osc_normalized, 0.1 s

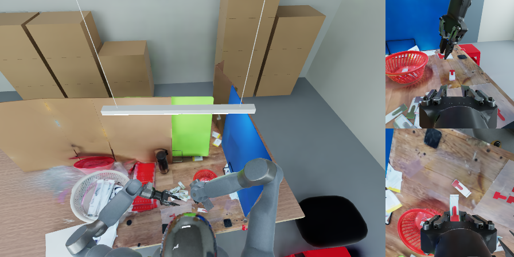R 431 -45 103, 28 -4 -96, -55 81 -20, 20. L 410 93 90, -8 -88 -47, -100 9 0, 33. Camera -73 -11 1296, 68 3 -73, 4 -100 0

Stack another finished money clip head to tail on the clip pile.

[-0.029, 0.011, -0.026, -0.028, 0.034, 0.111, 1.00, 0.000, 0.000, 0.000, 0.000, 0.000, 0.000, 0.35]
